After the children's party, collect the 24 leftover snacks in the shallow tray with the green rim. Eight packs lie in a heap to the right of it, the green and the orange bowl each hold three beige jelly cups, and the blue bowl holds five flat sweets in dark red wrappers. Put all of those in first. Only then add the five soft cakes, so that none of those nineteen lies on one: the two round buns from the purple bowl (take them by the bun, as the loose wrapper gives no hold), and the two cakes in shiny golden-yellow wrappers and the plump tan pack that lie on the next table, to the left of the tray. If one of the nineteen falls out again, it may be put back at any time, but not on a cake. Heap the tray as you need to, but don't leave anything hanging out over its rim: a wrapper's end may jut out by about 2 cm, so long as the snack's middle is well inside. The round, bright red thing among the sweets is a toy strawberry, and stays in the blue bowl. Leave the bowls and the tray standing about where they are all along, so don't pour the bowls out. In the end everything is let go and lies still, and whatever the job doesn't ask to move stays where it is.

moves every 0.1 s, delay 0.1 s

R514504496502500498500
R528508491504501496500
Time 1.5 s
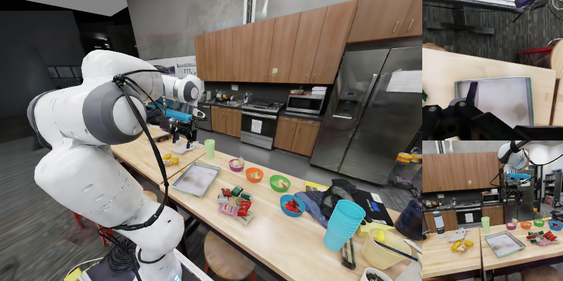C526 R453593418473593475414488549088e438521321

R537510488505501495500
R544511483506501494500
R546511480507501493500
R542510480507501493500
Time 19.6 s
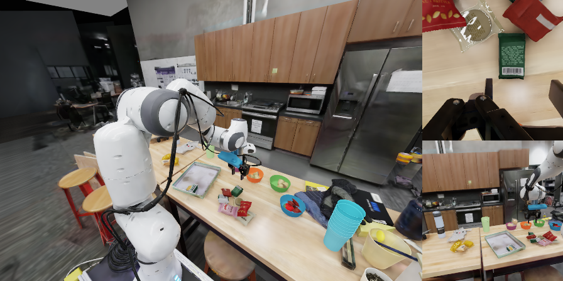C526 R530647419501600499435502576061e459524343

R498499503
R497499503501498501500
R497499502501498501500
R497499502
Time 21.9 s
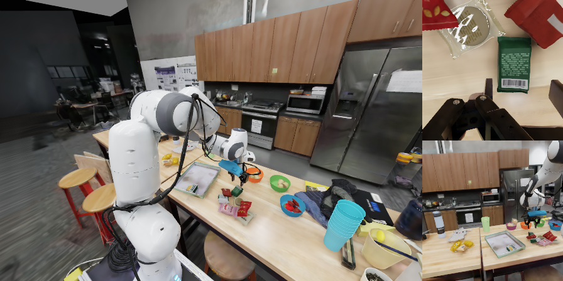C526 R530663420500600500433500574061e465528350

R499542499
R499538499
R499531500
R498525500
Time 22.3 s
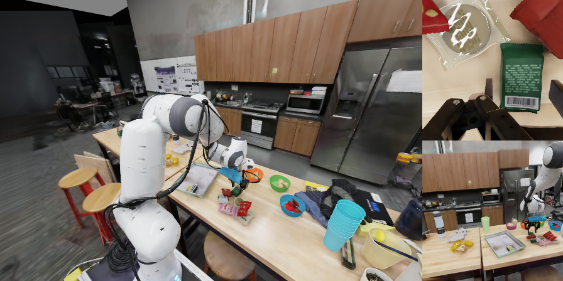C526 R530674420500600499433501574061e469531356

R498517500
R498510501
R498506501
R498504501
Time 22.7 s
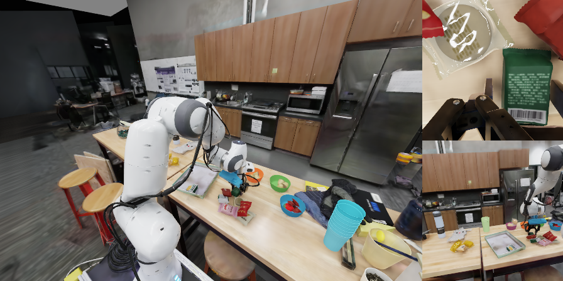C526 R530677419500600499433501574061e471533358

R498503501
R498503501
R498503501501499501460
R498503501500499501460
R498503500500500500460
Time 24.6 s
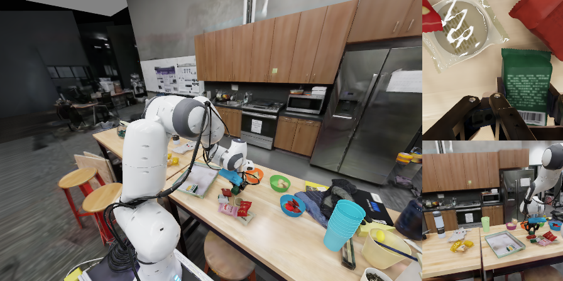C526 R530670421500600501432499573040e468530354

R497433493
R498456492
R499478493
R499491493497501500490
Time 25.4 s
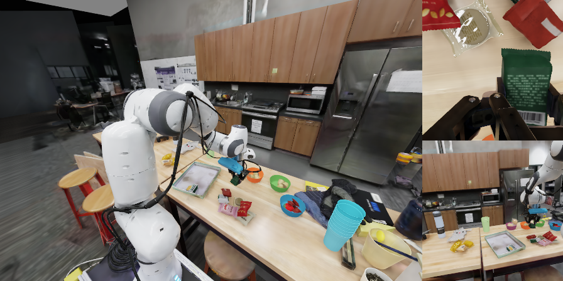C526 R529655419500600501431499572040e461525346

R501493501
R500495502
R499497502
R499500502
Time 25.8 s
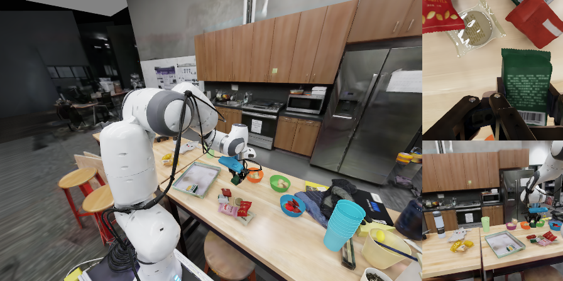C526 R529653419500600500432500573040e461525345

R499501502
hold
hold
hold
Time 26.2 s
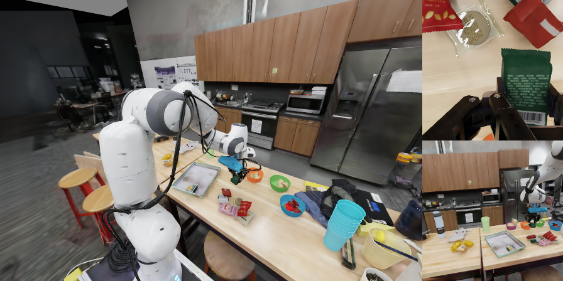C526 R529653419500600500432500573040e460525345

hold
R489501509500498500490
R476501518500496500490
R469501523500495500490
R463501527500494500490
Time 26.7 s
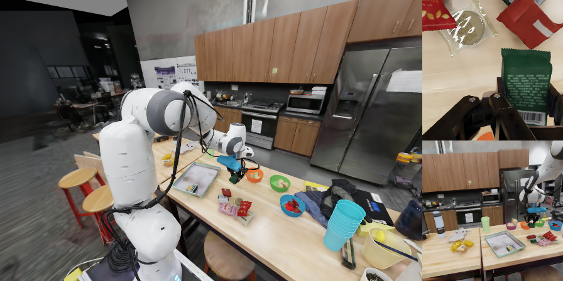C526 R526653422500600500430500572040e460525345

R461501527500493500490
R463501525500493500490
R463501525500493499490
R463501525500493499490
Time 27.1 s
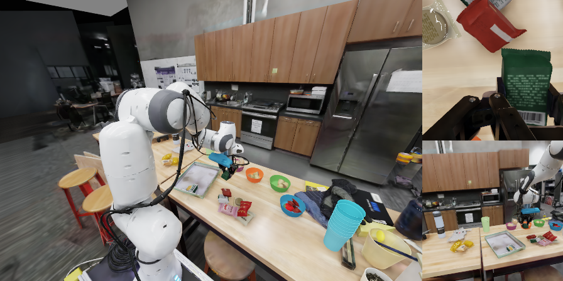C526 R514653430500600500425500567040e458525347

R465501524500494500490
R465501526501494500490
R465501528501494500490
R466502527500494500490
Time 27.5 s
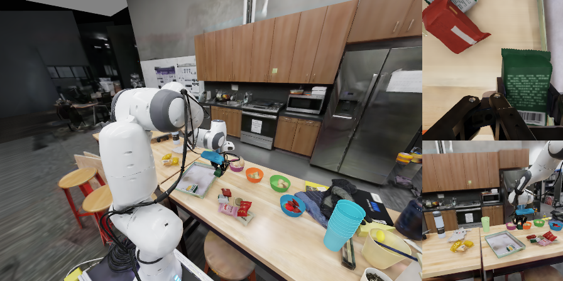C526 R503652438500600500421500561040e456525348

R465503529500493500490
R464504530500493500490
R466504529500494500490
R465506529499494500490
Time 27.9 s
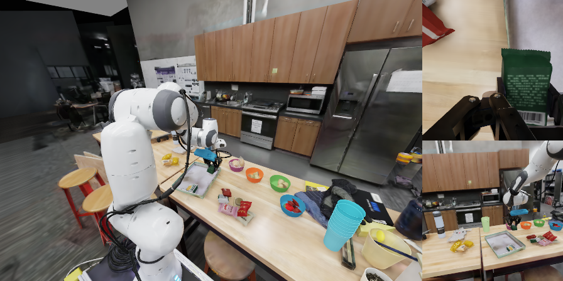C526 R490652447500600501416500555040e454526351

R465507530499493501490
R466508529499494501490
R469518528500493501490
R471527526500493500490
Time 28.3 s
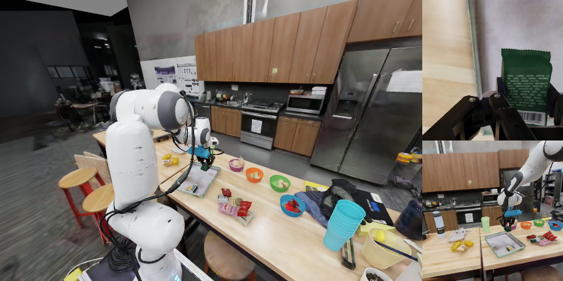C526 R480653454500600500413500549040e454527356

R475531524500494500490
R482540520501495501490
R489547517501496501490
R494548514502497501490
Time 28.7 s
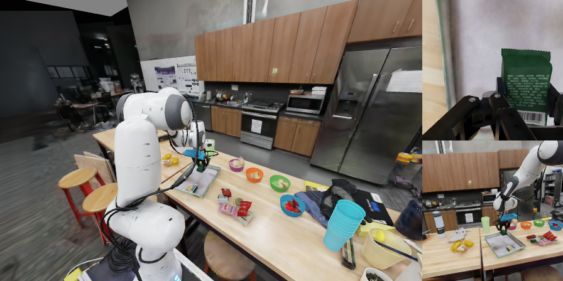C526 R474660458500600498410501544040e454530361

R497545512
R497540510
R498530509
R499523509
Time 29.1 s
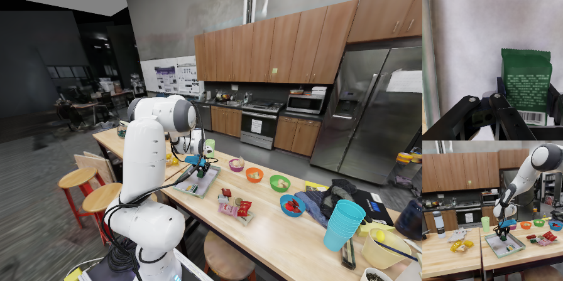C526 R473673459500600498410501543040e457535368

R499514508502500500514
R500508508502500500511
R500505507502500500511
R500504507503500500506
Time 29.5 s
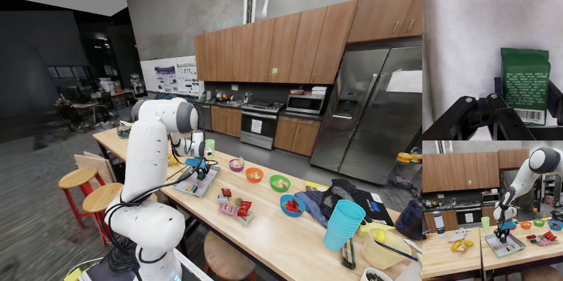C526 R473676459500600498409501542048e458537371

R500504506
R499505505
R499505503
R499504502
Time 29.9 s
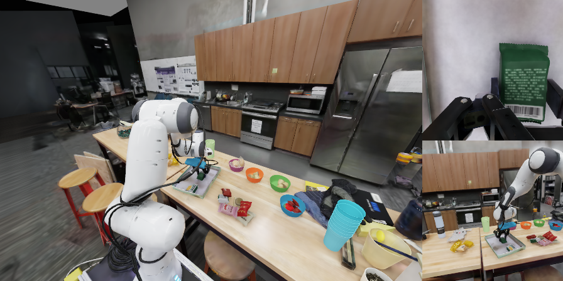C526 R473677461500600500409500542051e458537371

R499502501
hold
hold
R500477499
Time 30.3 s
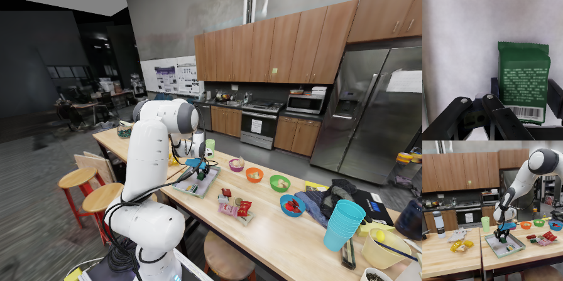C526 R473678461500600500409500542051e458537371

R500456499
R503437494499496500500
R505425487498493500500
R514428473498489501500
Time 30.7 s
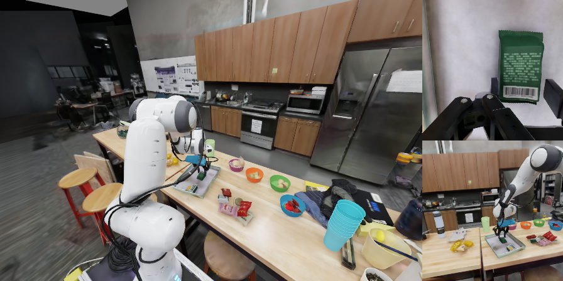C526 R475666463502600501409501541051e456533366

R522436461498486502500
R527455453498486503506
R528471448498487503506
R524483450498488503505
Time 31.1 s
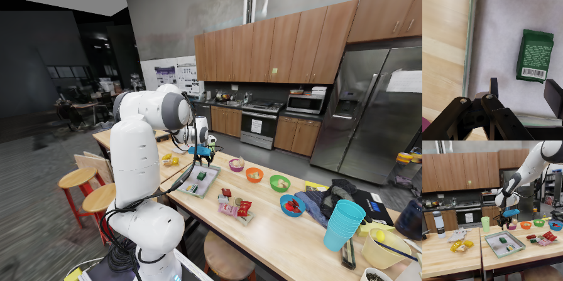C526 R484650455503600501405502530058e454527355

R523487451499488503500
R522488452499488503500
R522487454499489503500
R523485454500489503505
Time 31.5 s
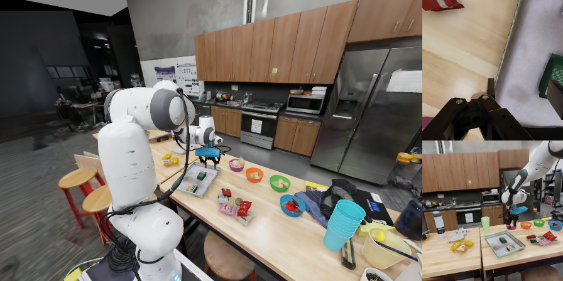C526 R492648445503600500402503521058e453524348

R523485453500489503505
R522485454500489503500
R522486454499489503500
R520487456499489503500
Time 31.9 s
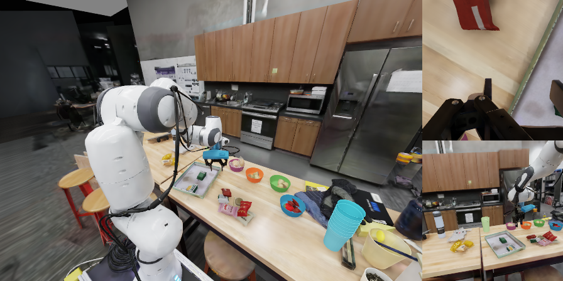C526 R501646434503600500401503512063e452523341

R518489459500489504500
R512491467500491504500
R508496472500492503500
R504500476500494503500
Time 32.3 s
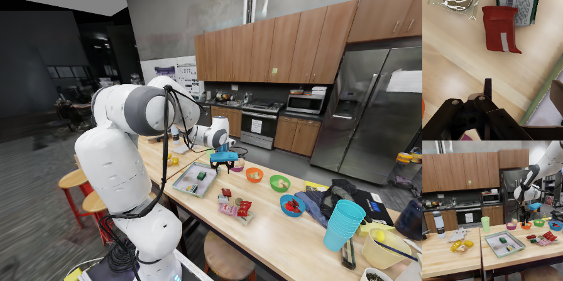C526 R509644424503600500400503503063e451522337

R503503479500494503500
R503503481501495503500
R503502484501495502500
R503501486502496502500
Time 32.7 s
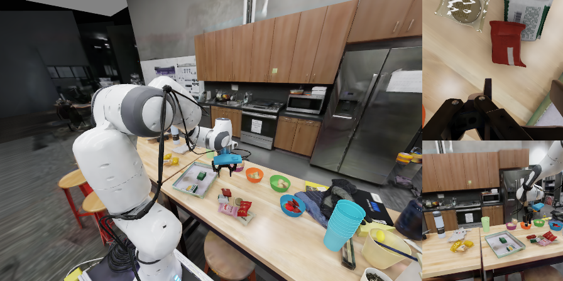C526 R511646419501600498400501499063e451522336

R503501488502496502500
R503501488502496502500
R503501489502496502500
R502500491502497501500
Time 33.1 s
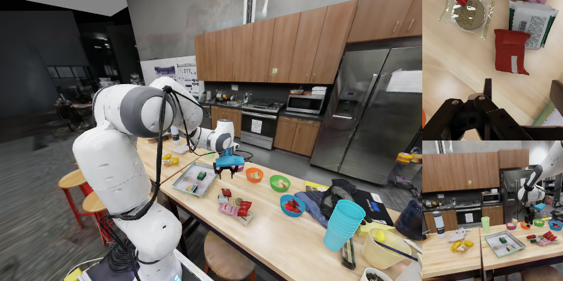C526 R513647417501600498400501497063e451522335

R500499493503498501500
R499499495503498501500
R498498495502498501500
R498497495502498502500
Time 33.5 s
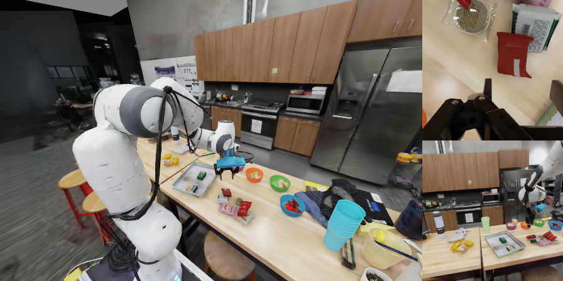C526 R513647416501600498400501496063e451522335

R498497495502498502500
R498497496
R498497497
R498498499
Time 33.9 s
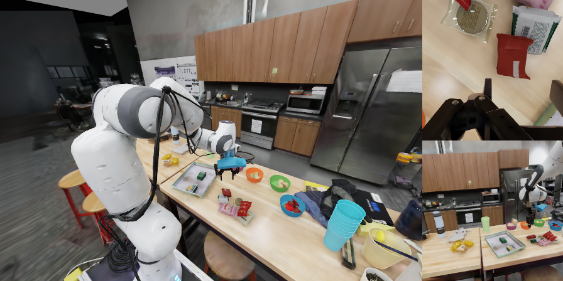C526 R513647415500600499400500495063e451521335

R498499500
hold
hold
hold
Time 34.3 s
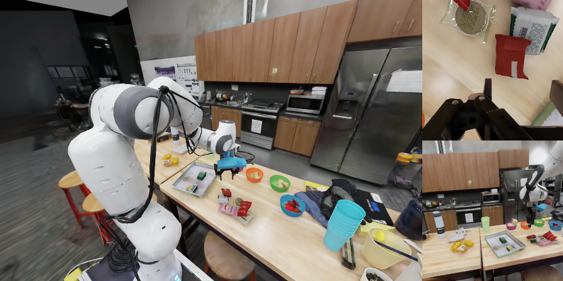C526 R513646415500600500400500495063e451521334

hold
R505509507495501506500
R511518512491502513500
R516528515486503519500
R521536519484503522500
R516543514483503522500
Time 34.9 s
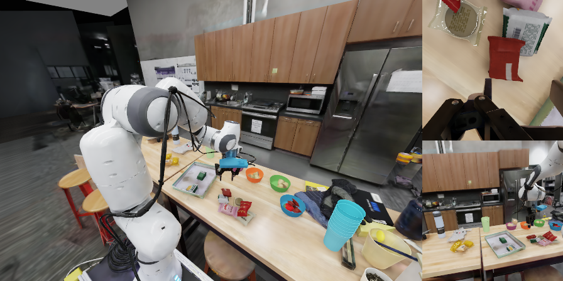C526 R513649415488599494401488497063e455523340

R509547509483503521500
R502549503487502515500
R497548499492501509500
R495541497495500505500
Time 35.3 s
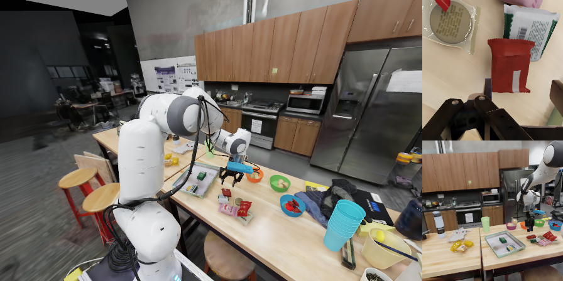C526 R513664416469593482405469503063e468531355

R494534496497500502500
R496526499
R496521499
R497515500
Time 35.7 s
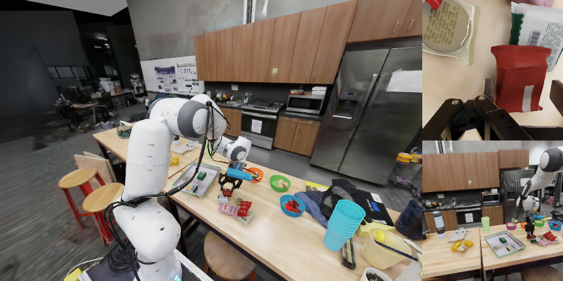C526 R511672415467592480406467503063e471534360

R499510500
R500507501
R501506501
R501506501
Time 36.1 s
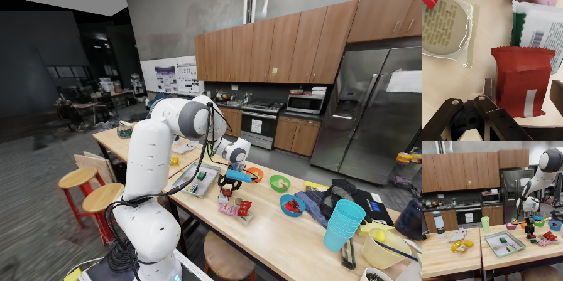C526 R511673415467592480406467503063e472535360

R500505501
R500504501499500500460
R501502501499500500460
R502501501500500500460
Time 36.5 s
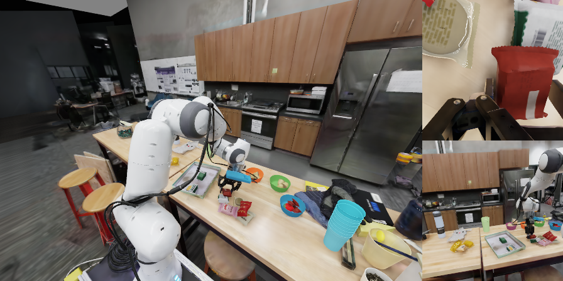C526 R510675415467592480406467503051e472535361

R503500501500500500460
R503500500500500500460
R502500500500500500460
R502500500500500500460
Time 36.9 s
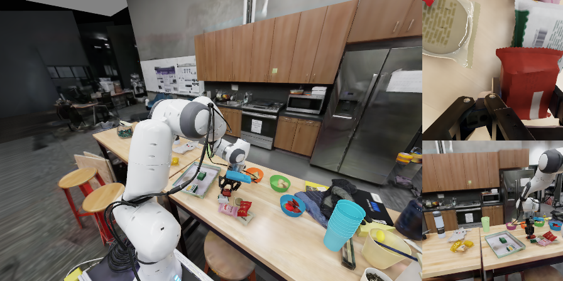C526 R511675415467592480406467503048e472535361

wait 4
R499493500
R498486499
R497464498
R496443495
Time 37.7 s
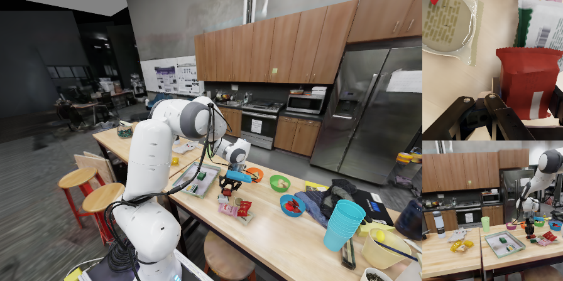C526 R511674416467592480406467503048e472535361

R495425494
R496416493
R495436492
R496460490
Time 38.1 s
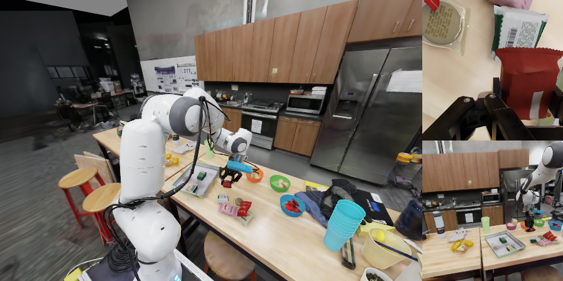C526 R511654417466592482406466502048e467530354

R496482489497501498490
R496495488496501499490
R496498488495501499490
R497498489495501499490
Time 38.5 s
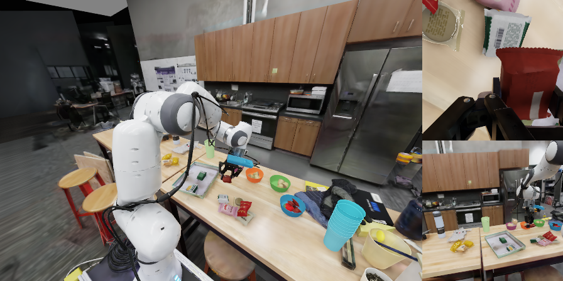C526 R511650417466592483406466501048e465528351

R498498491497501499490
R498497494
R498497496
R498496497
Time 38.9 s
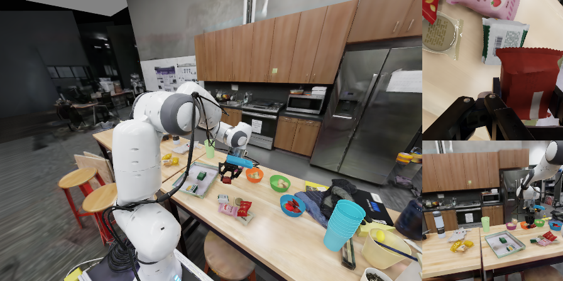C526 R511650415466592480406466503048e464528351

R499497499
R499497500
hold
hold
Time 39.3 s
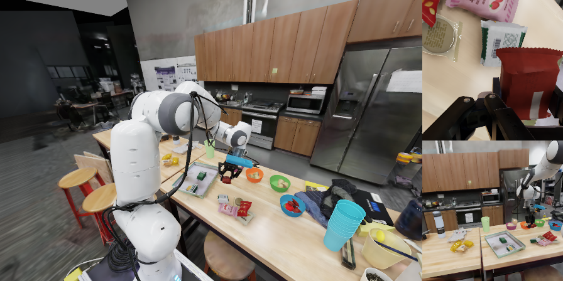C526 R510649414467592480406467503048e464527350

hold
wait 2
R494501514500502498490
R487501528501505495490
R483501537502506494490
